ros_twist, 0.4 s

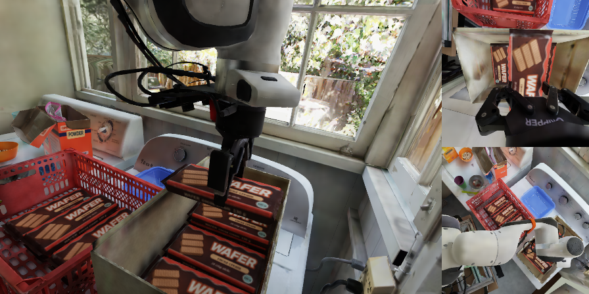R 504 -197 262, -1 1 -100, 94 33 0, 75. Camera 240 -392 482, 70 60 -38, 68 -73 11

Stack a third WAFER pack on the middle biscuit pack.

twist: {linear: {x: 0.009, y: -0.005, z: -0.073}, angular: {x: 0.00, y: 0.00, z: 0.00}}
gripper: {position: 0.036}
